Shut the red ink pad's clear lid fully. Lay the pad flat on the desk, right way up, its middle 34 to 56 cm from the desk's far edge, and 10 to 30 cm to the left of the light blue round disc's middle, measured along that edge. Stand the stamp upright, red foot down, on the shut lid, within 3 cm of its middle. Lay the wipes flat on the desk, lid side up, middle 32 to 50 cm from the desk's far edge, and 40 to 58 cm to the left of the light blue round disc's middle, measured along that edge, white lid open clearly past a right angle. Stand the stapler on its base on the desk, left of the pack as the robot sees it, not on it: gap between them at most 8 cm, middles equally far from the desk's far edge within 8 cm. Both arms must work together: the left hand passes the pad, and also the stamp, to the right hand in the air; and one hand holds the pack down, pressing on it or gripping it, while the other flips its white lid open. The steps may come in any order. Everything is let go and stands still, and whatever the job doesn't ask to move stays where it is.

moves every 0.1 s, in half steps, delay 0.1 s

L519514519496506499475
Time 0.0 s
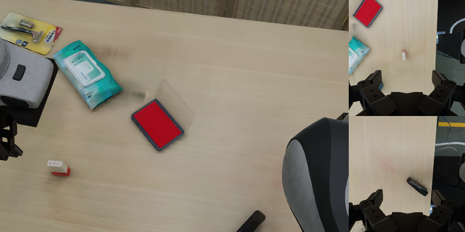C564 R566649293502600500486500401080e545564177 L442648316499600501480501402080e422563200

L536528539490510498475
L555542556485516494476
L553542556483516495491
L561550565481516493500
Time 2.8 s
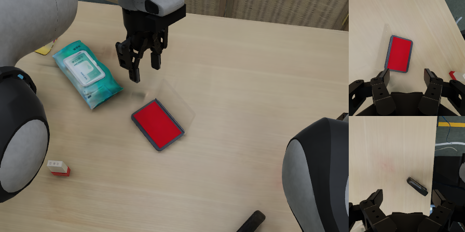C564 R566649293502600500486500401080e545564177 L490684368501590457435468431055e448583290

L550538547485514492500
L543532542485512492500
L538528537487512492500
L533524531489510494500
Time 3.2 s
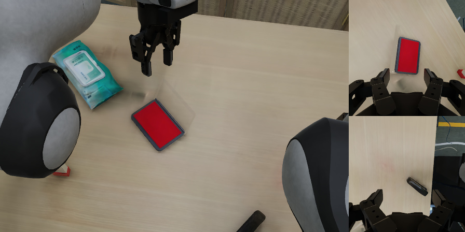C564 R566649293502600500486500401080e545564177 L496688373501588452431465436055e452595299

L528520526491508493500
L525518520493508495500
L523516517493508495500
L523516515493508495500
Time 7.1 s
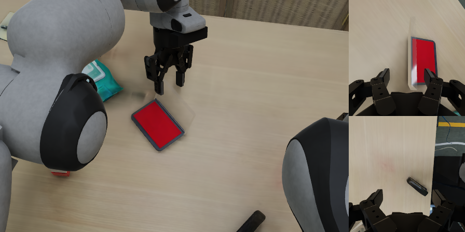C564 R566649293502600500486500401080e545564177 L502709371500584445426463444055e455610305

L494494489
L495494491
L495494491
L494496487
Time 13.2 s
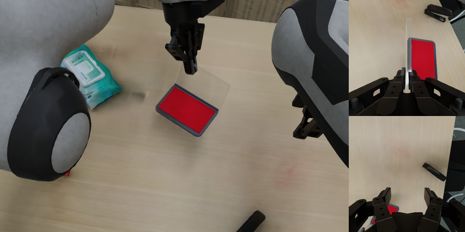C564 R559656325488598487485485402055e552556220 L515683368518585450448465422005e454594297

R473524597484506515500 L539492468500464502495
R476522581486504512500 L530492469498470502495
R477524585486504512500 L530492469498470502495
R475524589484504513500 L532492471498466502495
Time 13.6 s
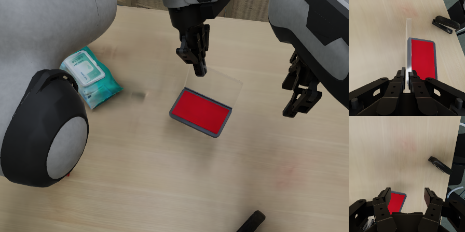C564 R557659337482597482484480403055e554559235 L520683367524584452458465416005e454591295

R473524597484504515500 L538492470501462504495
R476520583485504510500 L530492471501468504495
R477524587485504510500 L529492467501468504495
R473526589484506513500 L531490467498466502495
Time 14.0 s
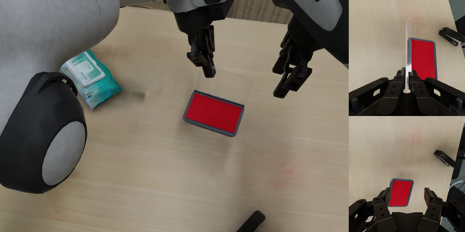C564 R554661348477595477485474405055e556565248 L526683366530585456470465411005e454589293

R471526598484506515500 L534490468498464502495
R476522583488504512500 L526492470498470502495
R474544569489504510500 L514494472501478504495
R470558553489504510500 L504494475500484502495
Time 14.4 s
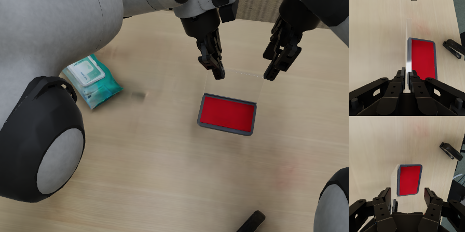C564 R551664359472592473485468406055e557572260 L530683365535584460480465409005e455587291

R471550535491504507500 L499494478500488502495
R472552516493502505500 L497494480498490502495
R474546504494502503500 L497494482498490502495
R475542498 L497494482498490502495
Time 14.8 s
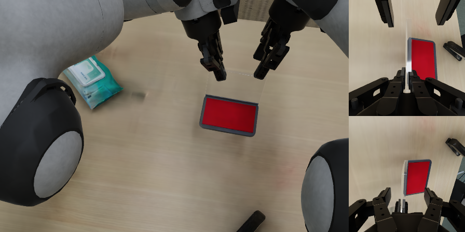C564 R548672361470591470486464408055e557577267 L530682364536585460482465408005e455585290

R480532501 L497496482498492502495
R482532499 L497500480
R483532497 L498504484
R485532494 L498508490
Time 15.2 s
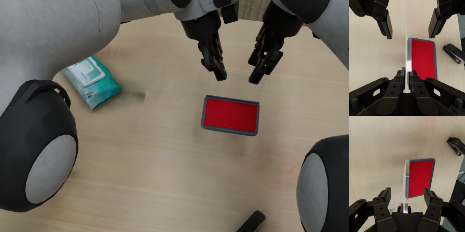C564 R547675361470590469486464408055e557578268 L530681363536585461485465408005e454583289

R485532494 L500508498
R485532494 L502504502
R483530495 L503502504
R483530497 L503500506
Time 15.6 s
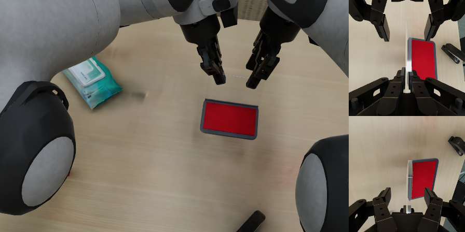C564 R546679360470590469486464408055e557578268 L530682361536585461486464408005e454583288

R485526496 L503500506
R488520498 L503500506
R490516500 L503500506
R490512502 L503500506
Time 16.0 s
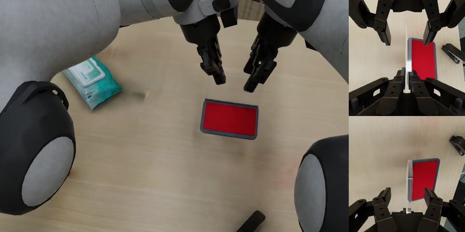C564 R545681359470590469486464408055e557578268 L530682361536585461486464408005e454583288

R490512502 L503500506
R492510501 L503500506
R496508501 L503500504
R498504500 L503502504
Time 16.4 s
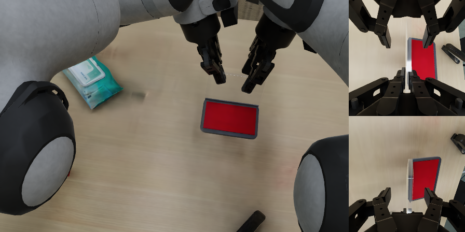C564 R544682359469590470485464408055e556578268 L530681362536585461486464408005e454583288

L502504502
L502504502
L500504502
hold
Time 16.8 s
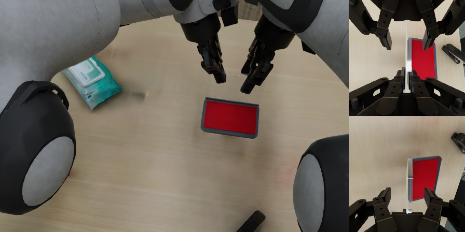C564 R544682359469590470485464408055e556578268 L530682362536585461486464408005e454583288

hold
hold
hold
hold
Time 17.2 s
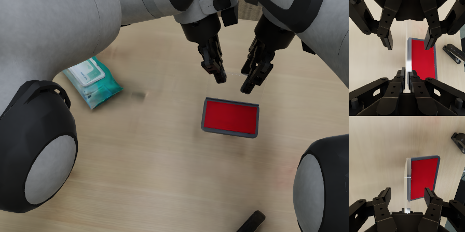C564 R544682359469590470485464408055e556578268 L530682362536585461485464408005e454583289

L499498496
L499498496
L499498496
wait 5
R500500502500500500460
R500500502500500500460
R500500502500500500460
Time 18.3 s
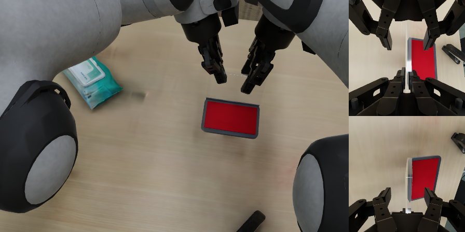C564 R544682359469590470485464408041e556578268 L530682362536585461485464408005e454583289

R500500502500500502460
R500500502500500502472
R500500502500500500485
R500500500500500500495
